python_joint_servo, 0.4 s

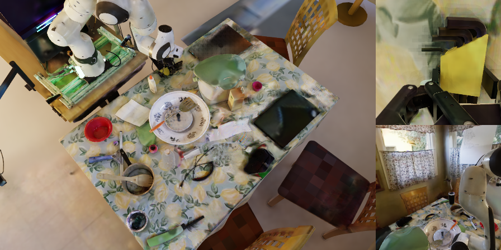R joints 21 40 18 -136 -65 166 26, 276 330 9, 0 -1 -100, -96 27 0, 58. Camera 1058 -374 1369, -29 33 -90, 75 66 0
arm.servo_j([0.365, 0.695, 0.311, -2.376, -1.141, 2.904, 0.460])
arm.gripper.move(0.058)

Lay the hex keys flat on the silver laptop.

arm.servo_j([0.365, 0.690, 0.311, -2.385, -1.141, 2.907, 0.462])
